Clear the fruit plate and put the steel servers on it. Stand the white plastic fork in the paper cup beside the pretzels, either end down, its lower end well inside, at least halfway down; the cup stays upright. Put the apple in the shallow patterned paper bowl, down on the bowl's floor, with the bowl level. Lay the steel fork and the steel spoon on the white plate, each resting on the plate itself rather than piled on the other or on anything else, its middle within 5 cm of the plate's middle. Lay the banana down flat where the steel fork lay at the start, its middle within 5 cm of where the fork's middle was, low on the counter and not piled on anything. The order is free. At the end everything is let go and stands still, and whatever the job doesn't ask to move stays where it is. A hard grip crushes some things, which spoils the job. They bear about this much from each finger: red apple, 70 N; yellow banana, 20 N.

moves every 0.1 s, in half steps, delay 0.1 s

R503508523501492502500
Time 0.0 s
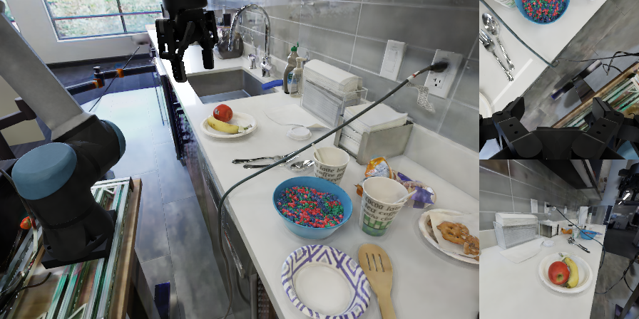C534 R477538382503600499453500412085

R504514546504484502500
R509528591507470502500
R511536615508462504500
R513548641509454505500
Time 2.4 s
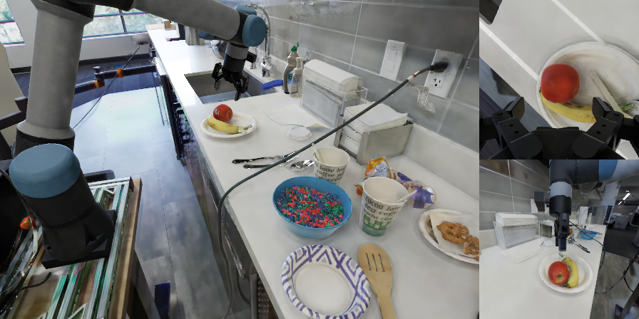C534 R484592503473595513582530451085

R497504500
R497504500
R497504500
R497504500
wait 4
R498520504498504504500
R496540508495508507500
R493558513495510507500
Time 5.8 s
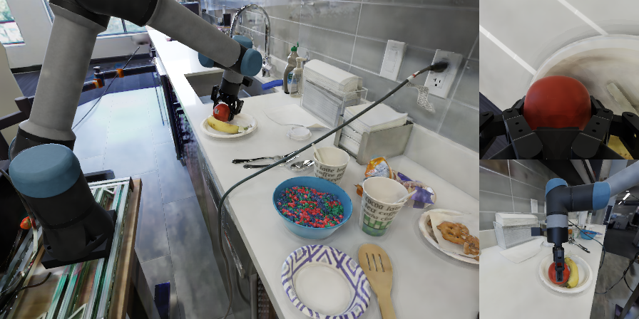C534 R478614506469594512577532445069

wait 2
R500474500
R500448500
R505404483
R509380467
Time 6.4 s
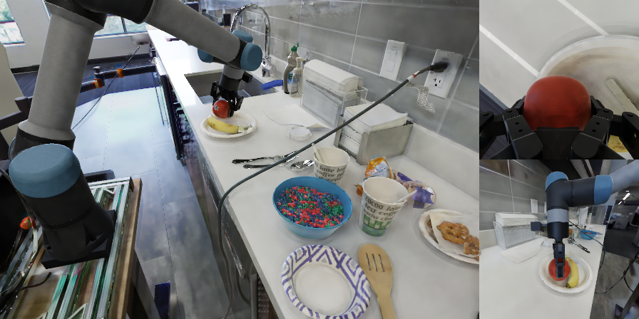C534 R478606506469594511577532445069

R519372431
R527382406
R533416373
R536444357
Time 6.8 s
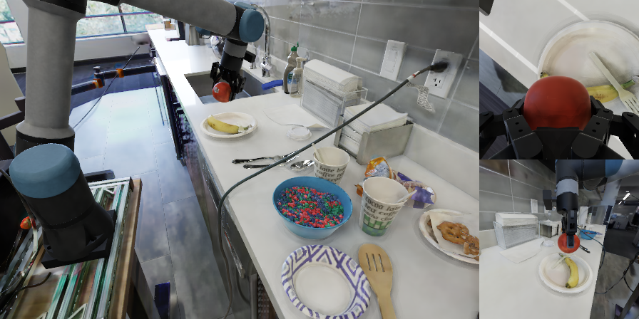C534 R482585490469594512577532445069

R538474343
R538482343
R538490343
R538490343
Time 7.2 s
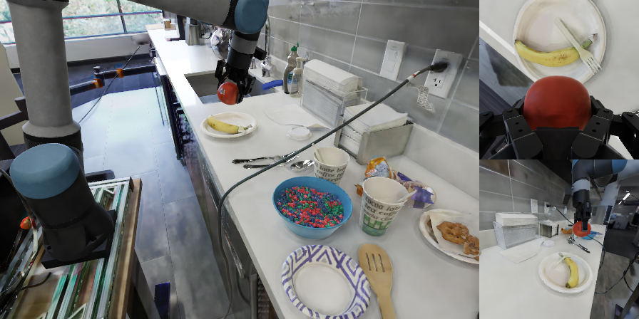C534 R490580462470595512577532445069

R540490342
R537490342
R537492342
R537492342
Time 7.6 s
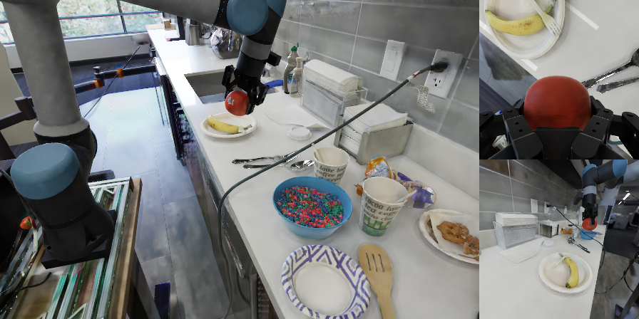C534 R497578434470595512577532445069

R540494342
R541494344
R541498344
R542500345
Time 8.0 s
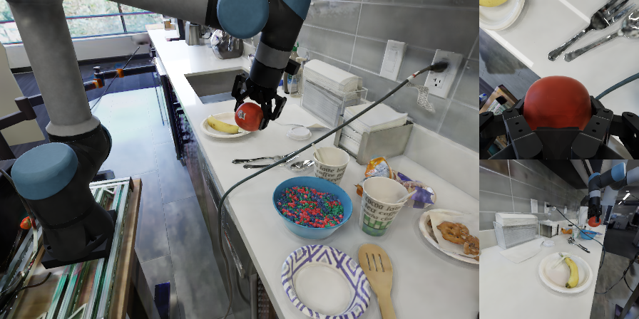C534 R505577405470595512577532445069

R545504345
R549506345
R552510345
R555514348
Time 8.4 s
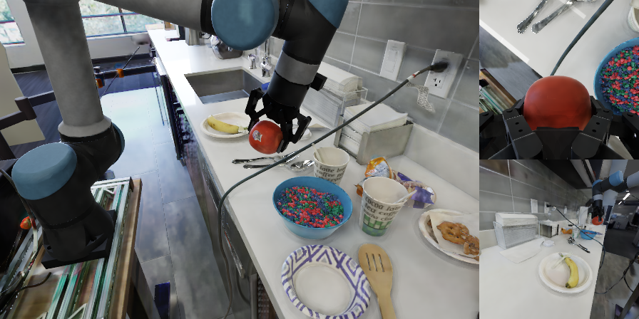C534 R514577377470595512577532445069

R556518349
R556518349
R555524348
R552528348
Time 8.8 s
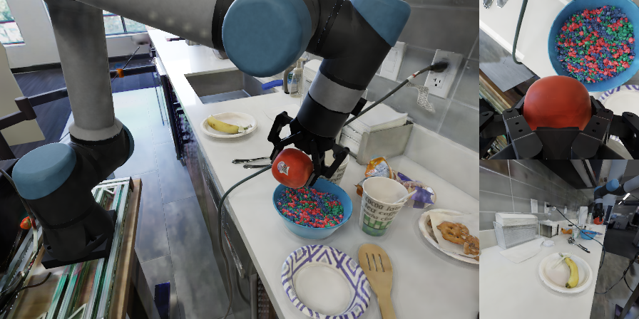C534 R525580347470595512577532445069

R542538355
R536544363
R525542397
R518534427
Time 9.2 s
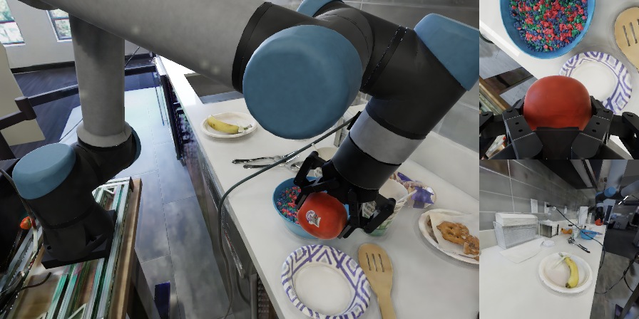C534 R531587325470595512577532445069

R508518465
R502510483
R500504497
R500506497
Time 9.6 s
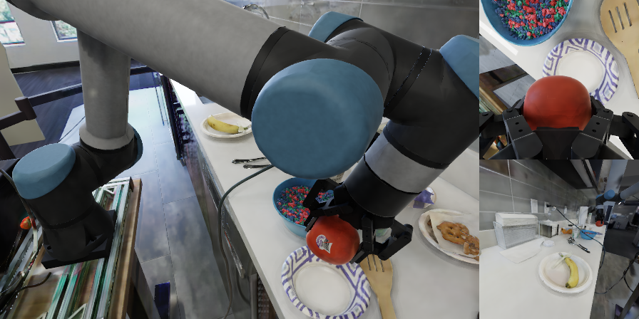C534 R532589321470594512577532445069

R500504497
R500504497
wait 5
R501526502
R504550505
R505582506
R505596506
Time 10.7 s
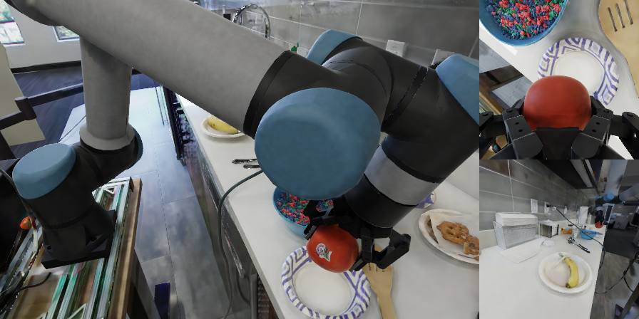C534 R532596321470595512577531445069

R502594506
R501580507
R498556507
R498546507
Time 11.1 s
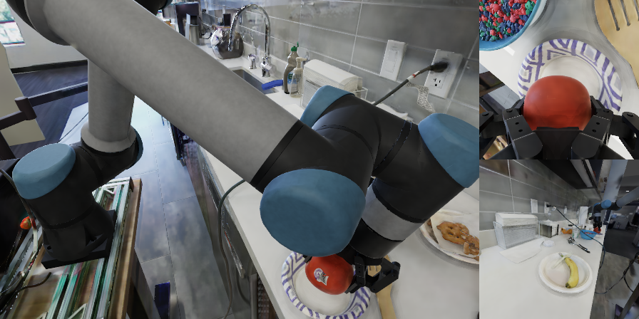C534 R533610321470595512577531445069

R498526507
R498518507
R496506508
R496504508
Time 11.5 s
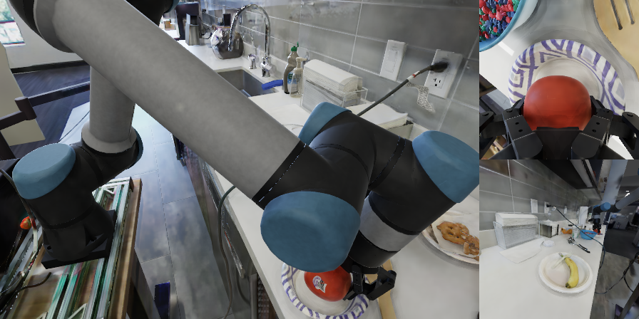C534 R533614321470595512577531445069

R498500507501500502516
R498500507500500500516
R498500507500498500516
R498500507500498500510
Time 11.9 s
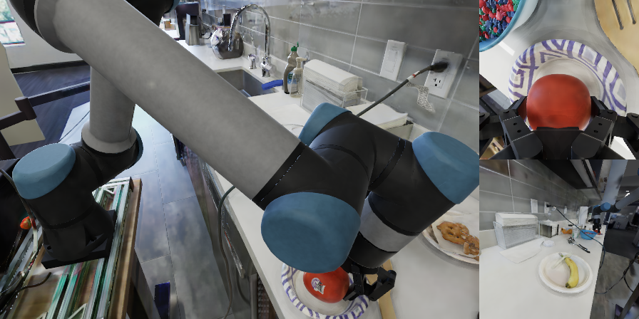C534 R533614322470595512577532445085

R498498504
hold
hold
R509476498
R515454496
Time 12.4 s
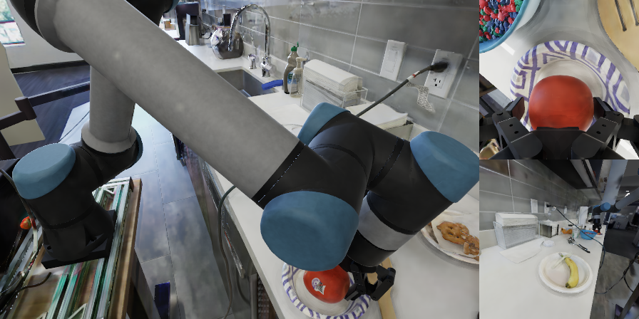C534 R533613322469594512577532445085

R520422496500502500500
R521408501
R509386527496524498500
R496378549492542496500
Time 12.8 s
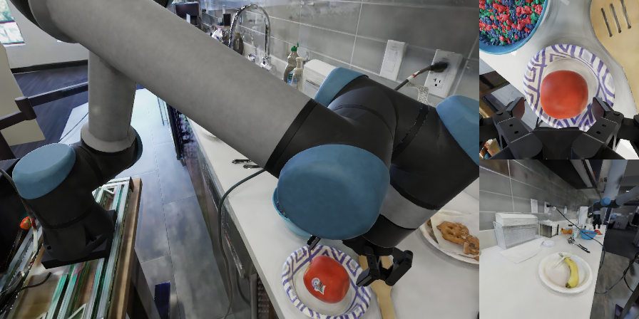C534 R536598323469594512575532443085

R477382586490558498500
R471396604490558498500
R459428628492562499500
R454452637489566499500
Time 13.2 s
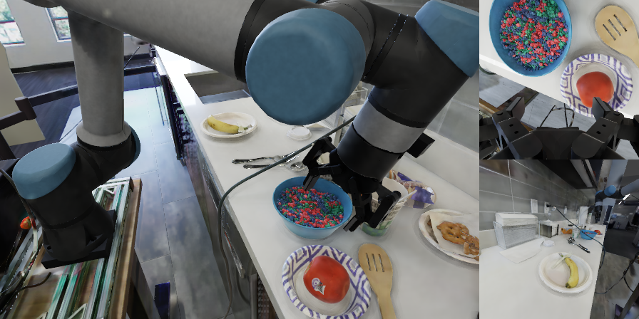C534 R531578340477596516549526417085

R449480647491566502500
R449490647491562502500
R450500648493558503500
R450500648491558505500
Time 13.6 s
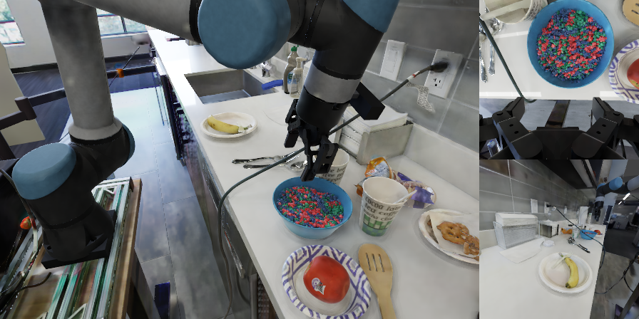C534 R522576367483597519512521403085

R451502650491560505500
R453502649492560506500
R457504650492560506460
R457504650495558507460
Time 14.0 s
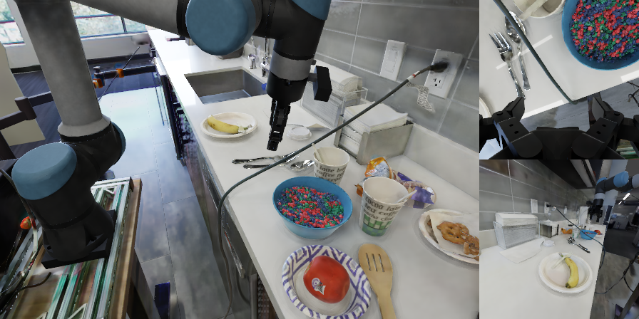C534 R514576394486597520474516405082

R460506651495558507460
R461508652496558508470
R465508651495560509485
R467512653498558510495
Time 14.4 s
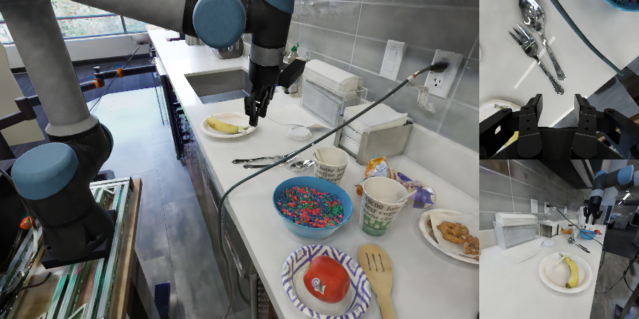C534 R507577422490597521440511421036

R468518652498560510500
R468524652500560510500
R471548642499564511500
R474570634502566512500
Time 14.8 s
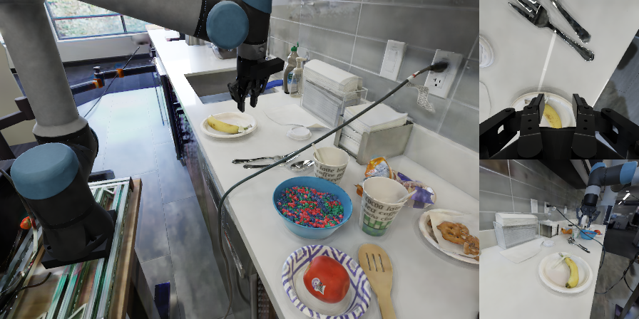C534 R502581449493597524414506449036

R480596606502562512500
R481608585503558510500
R487594551501542507500
R491572533501530504500
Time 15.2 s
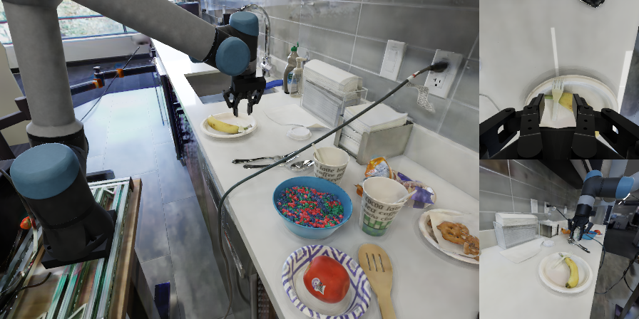C534 R498598466497596527401501484036

R496538514500512503500
R495520504
R497506500
R499504498
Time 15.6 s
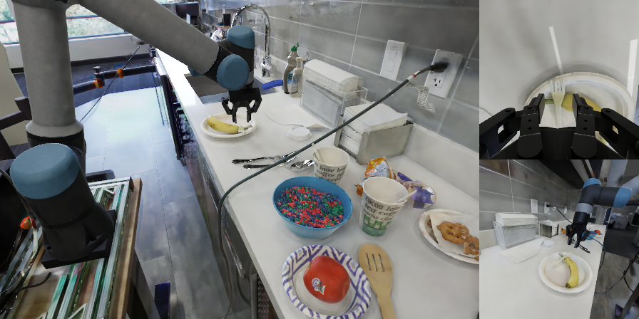C534 R498602468497596527401500489036

R499504498
R499504498
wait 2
R503520500500498500500
R506536501500494500500
R506546501
R502542499
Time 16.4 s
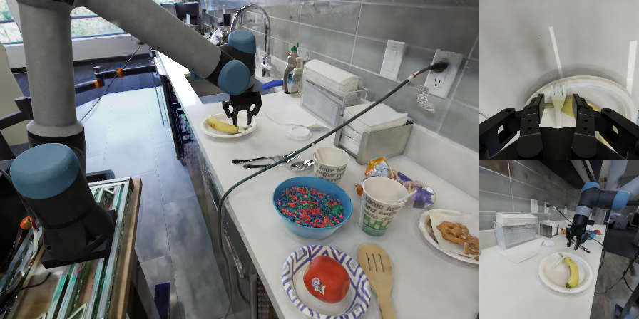C534 R498608468496596527401500486036

R500534497
R500526497
R502514499
R502508499
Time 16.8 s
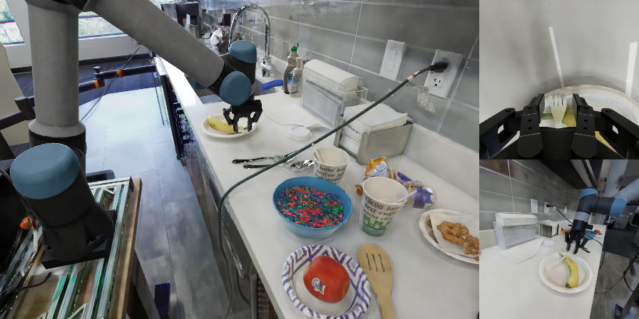C534 R498612468496596527401500486036

hold
hold
R500500500500500500464
R500500500500500500464
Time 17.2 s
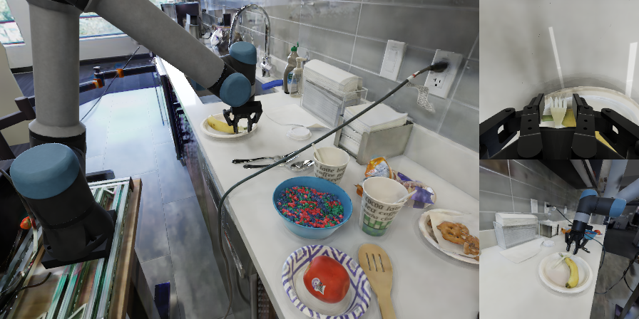C534 R498612468496596527401500486033

R500500500500500500467
R500500500500500500480
R500500500500500500479
R500500500500500500479
R500476500
R500454500
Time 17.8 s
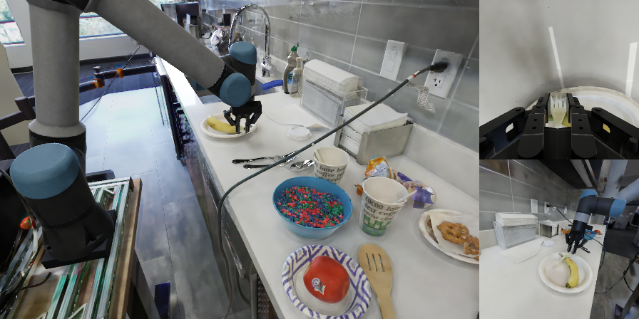C534 R498612468496596527401500486020

R502410490495490494490
R508382481490478488490
R514356466483466483490
R516352459482462481490
